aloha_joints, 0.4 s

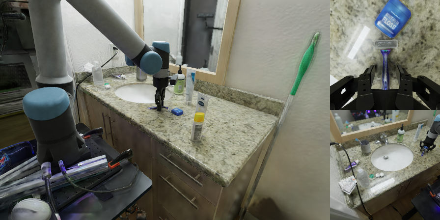R joints -204 -83 127 -135 -90 35, 448 -56 24, 0 0 -100, -86 -52 0, 40. Camera -92 -575 375, 66 60 -45, 68 -73 3
[-3.567, -1.452, 2.225, -2.348, -1.574, 0.605, 0.47]

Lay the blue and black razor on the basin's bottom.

[-3.567, -1.451, 2.225, -2.348, -1.574, 0.614, 0.00]
